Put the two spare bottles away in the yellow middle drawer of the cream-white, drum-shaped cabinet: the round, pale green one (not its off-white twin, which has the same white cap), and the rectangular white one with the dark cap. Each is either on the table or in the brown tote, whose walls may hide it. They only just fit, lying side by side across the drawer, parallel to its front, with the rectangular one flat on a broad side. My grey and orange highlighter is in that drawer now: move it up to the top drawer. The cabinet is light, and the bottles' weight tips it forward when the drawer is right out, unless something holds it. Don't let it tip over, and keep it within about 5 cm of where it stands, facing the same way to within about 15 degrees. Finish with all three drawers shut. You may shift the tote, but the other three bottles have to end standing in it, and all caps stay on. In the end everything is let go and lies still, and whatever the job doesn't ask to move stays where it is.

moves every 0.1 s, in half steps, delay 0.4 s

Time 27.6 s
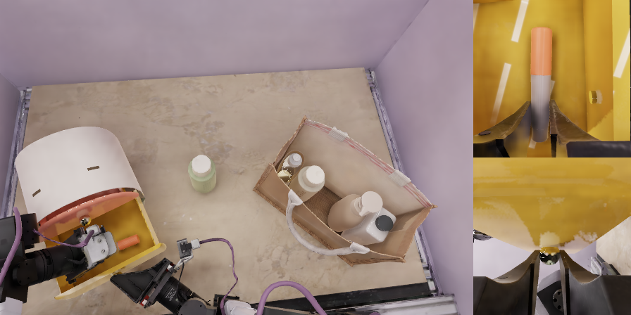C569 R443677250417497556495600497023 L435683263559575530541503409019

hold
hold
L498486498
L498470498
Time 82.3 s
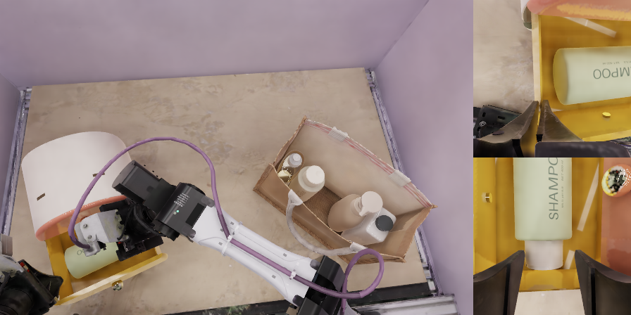C569 R449669272430566475457488589059 L415671249492581558589479541005

R488506405465498507486 L506506499
R481476412475498514492 L506506499
R477458420480496518500 L506506499
R485468437485496513500 L506504499
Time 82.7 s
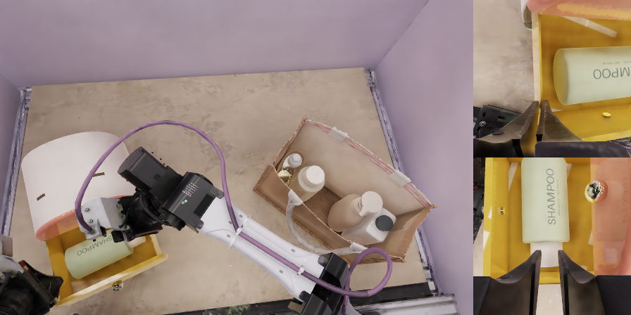C569 R448665270426558466458500591018 L415671249492581558589479541005

R496484451488498505500 L504504498
R505496462490500497500 L506504501
R509502465491500493500 L506504501
R513502465493498493500 L506504501
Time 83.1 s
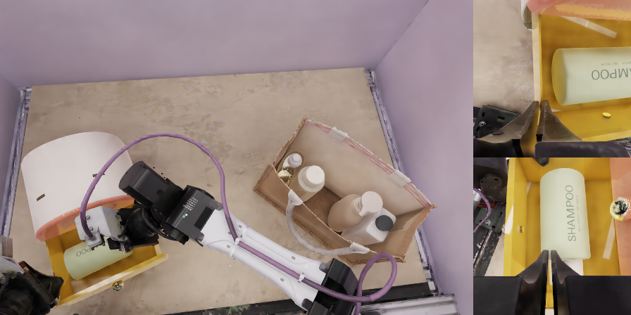C569 R446665263423550461458506591004 L415671249492581558589479541005

R513504463493498493500 L504504498
R513504467495498494500 L504504498
R508500477496498496500 L504504498
R503498490 L504504498
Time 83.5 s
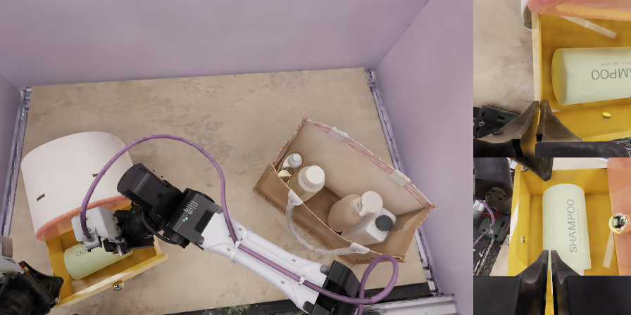C569 R444662261420545460458506590004 L415671249492581558588479542005

R504504500 L504504498
R504508504 L504504498
R504508504 L506504499
R504508502 L504502496
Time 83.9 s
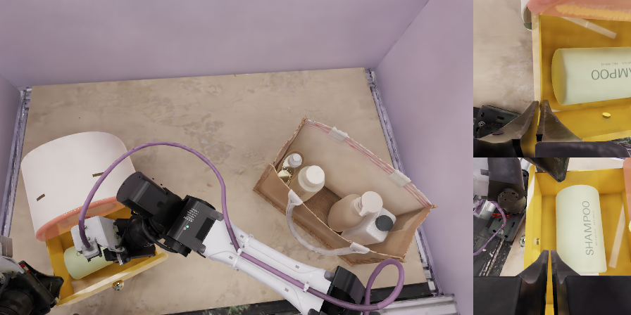C569 R445662257421545458457509590004 L415671249492581559588479542005

R502508502 L504502496
R502506502 L504502496
R502506502 L506502497
R500506502 L506502497
R500504502 L504502496
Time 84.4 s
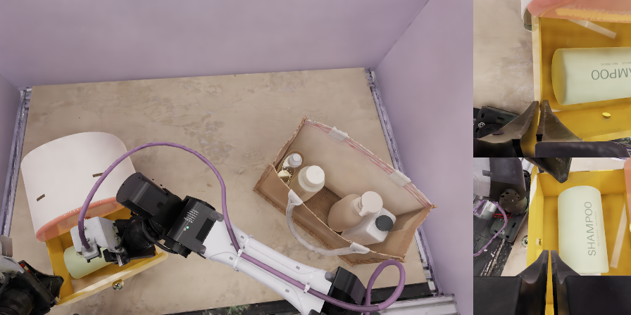C569 R445662256422545457457509590004 L415671249492580559588479542005

R498504502 L504502496
R498504502 L504502496
R498504500 L506502497
L504502496
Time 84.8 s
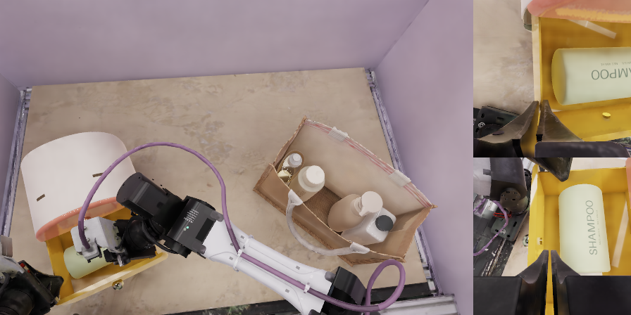C569 R445662256422546457457510590004 L415671249492580559588479542005

R498504502 L504502496
L504502496
L506502497
R496514500502500496500 L504500496
R494524498505500490500 L502498496
R490542495507500485500 L502498496
R484556495512500479500 L504498496
R478568494516500477500 L504498494
R480572496518500477500 L504498494
R481560512523502484500 L504498494
R479542530527502492500 L504498494
R479530540528502498500 L504498494
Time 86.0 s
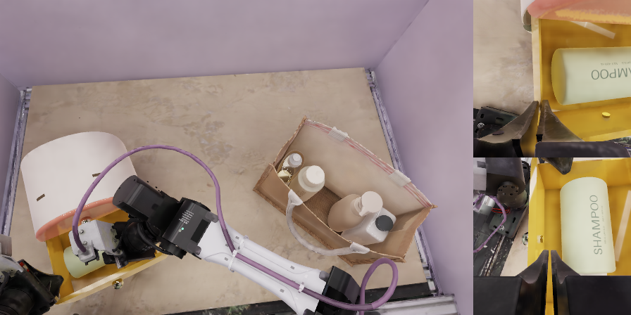C569 R445666255425551458457510590004 L415671249492581559588478542005

R476522544528502504500 L504498494
R474518548530502506512 L504498494
R469514554529502508512 L504498494
R465512557529502510509 L504498494
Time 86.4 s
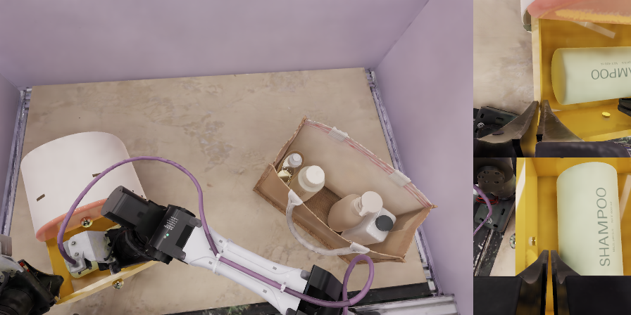C569 R442674256429560462457506590004 L415671249492581559588478542005

R463508561529502512500 L502498494
R465504555527502512500 L502498496
R467500555525502514500
R474498548519502512500
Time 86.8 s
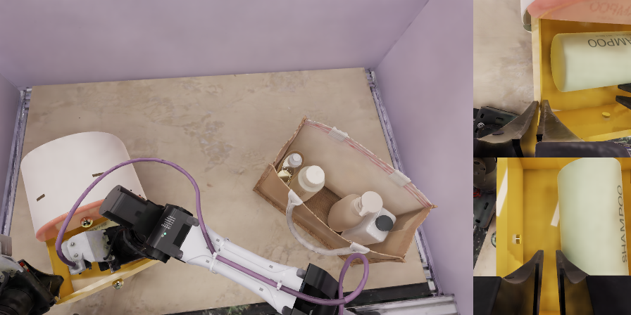C569 R441676259429562468457497590016 L415671249492581559588478542005

R479498540515502509500
R489484531509502507500
R500470524506502504500
R519444516500502502500
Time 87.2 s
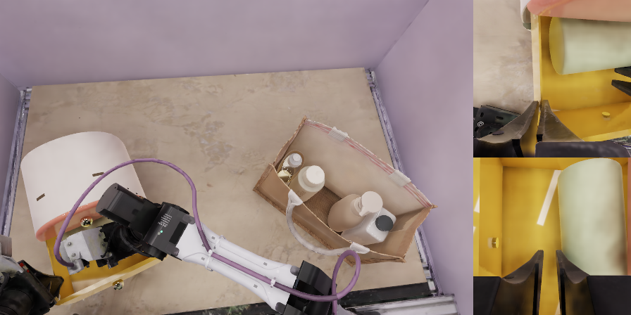C569 R438677263427562472456488589016 L415671249493581558588478542005

R537420509494502499500
R556400505490504497500
R570382500488504497500
R604378507491512493500
